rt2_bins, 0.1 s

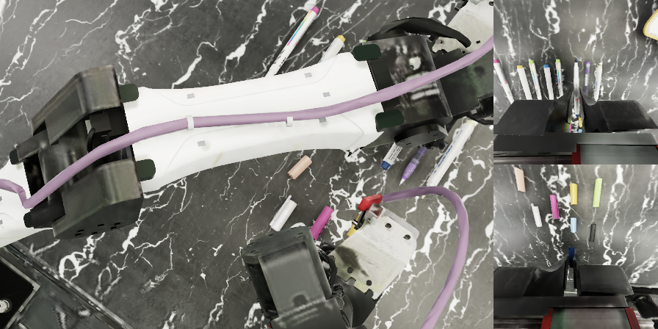R 202 -59 56, 39 4 -92, 2 -100 -4, 10. L 448 -41 56, 51 -5 -86, 2 -100 7, 9. Camera 178 -4 760, 15 12 -98, 58 -82 -2

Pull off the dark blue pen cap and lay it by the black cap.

0 128 128 126 127 128 128 255 128 128 126 129 127 128 255
